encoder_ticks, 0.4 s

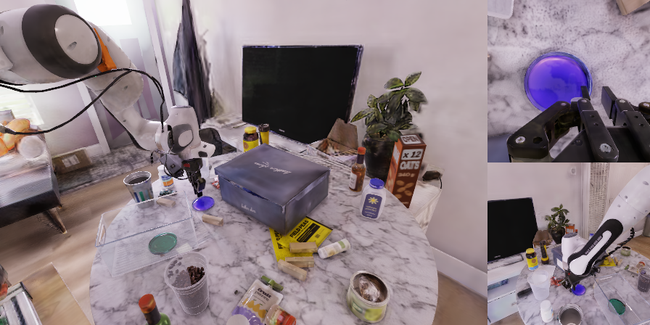R joints 26 51 -6 -95 7 146 32, 620 243 30, 0 0 -100, 27 96 0, 22. Camera 151 -423 575, 66 58 -47, 63 -77 -7
2349,2629,1985,969,2132,3714,2411,22

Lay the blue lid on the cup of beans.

2351,2640,1986,964,2132,3729,2415,22
